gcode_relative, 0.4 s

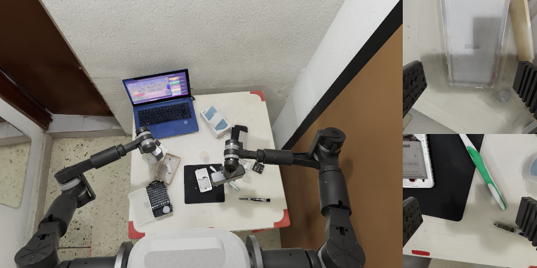R 351 -160 103, 0 0 -100, 24 -97 0, 80. L 520 195 51, 0 0 -100, -70 -71 0, 72. Camera 60 -32 1358, 39 -2 -92, -4 -100 0

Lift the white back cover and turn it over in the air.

T1 G91 G1 X0.0 Y0.0 Z0.0 A0.0 B0.0 C0.0 S80.0
T2 G91 G1 X-6.6 Y2.5 Z-32.7 A0.0 B-0.2 C-0.1 S70.9
